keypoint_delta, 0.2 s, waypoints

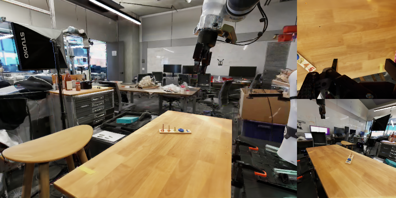R 215 17 647, -16 99 -4, -59 -13 -80, 88. Camera 432, 0 20 98, 100 -1 0

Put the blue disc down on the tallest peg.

R492508515499500501503501498
